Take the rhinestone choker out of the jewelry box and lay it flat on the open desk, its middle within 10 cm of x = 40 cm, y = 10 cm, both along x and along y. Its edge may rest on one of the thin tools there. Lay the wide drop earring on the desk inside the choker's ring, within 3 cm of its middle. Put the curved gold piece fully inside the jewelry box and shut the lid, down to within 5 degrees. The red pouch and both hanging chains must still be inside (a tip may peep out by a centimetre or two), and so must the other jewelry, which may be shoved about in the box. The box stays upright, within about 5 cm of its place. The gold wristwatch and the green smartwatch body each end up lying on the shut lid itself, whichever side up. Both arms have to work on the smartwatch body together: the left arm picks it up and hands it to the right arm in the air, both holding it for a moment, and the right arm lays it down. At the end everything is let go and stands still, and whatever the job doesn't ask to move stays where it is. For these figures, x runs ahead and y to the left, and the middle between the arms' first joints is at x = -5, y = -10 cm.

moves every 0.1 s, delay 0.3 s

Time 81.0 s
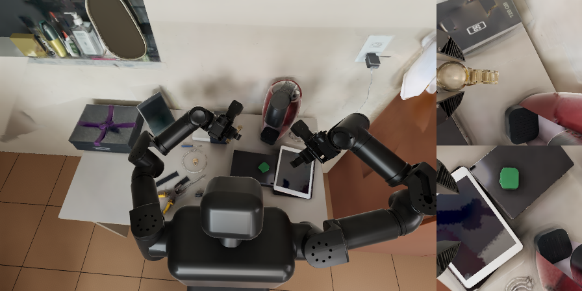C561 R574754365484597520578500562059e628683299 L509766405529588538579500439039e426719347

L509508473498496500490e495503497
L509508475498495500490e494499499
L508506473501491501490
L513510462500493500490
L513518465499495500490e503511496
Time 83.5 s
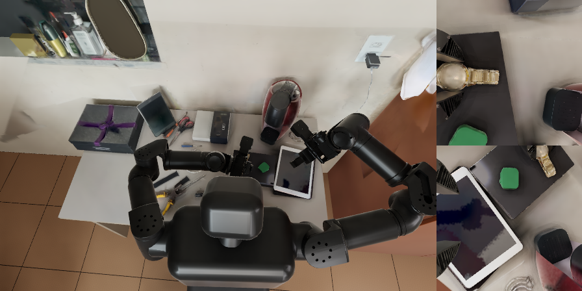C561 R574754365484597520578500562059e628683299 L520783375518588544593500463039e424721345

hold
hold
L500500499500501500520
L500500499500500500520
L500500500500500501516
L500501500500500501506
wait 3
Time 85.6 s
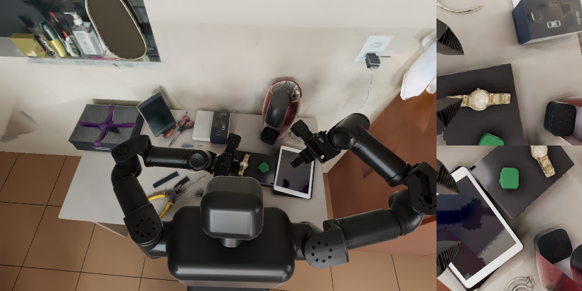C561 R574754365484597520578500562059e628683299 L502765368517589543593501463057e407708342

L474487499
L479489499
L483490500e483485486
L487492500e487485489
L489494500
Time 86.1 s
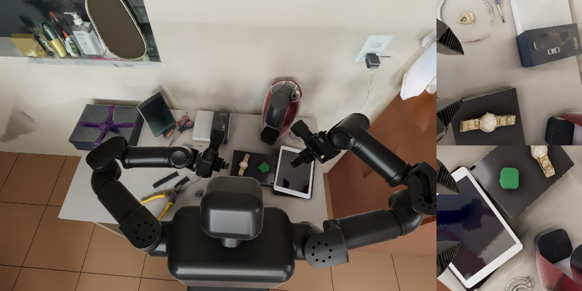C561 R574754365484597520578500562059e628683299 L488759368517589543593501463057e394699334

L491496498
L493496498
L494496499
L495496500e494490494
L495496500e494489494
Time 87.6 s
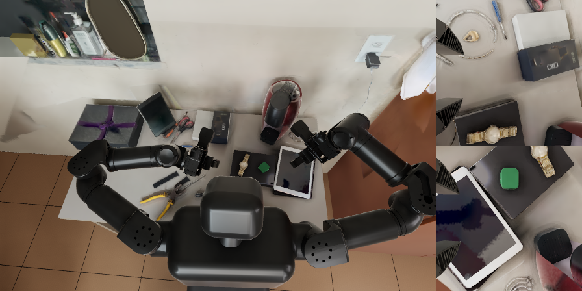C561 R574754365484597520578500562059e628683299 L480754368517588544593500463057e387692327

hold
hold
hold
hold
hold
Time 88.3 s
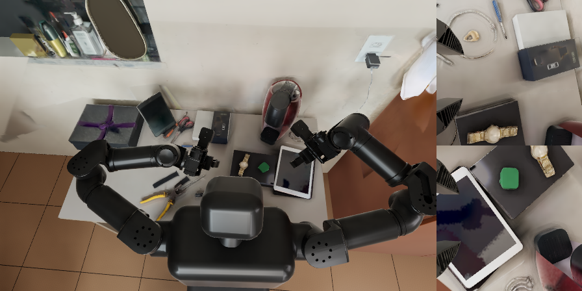C561 R574754365484597520578500562059e628683299 L480754368517588543593500463057e387692327

done
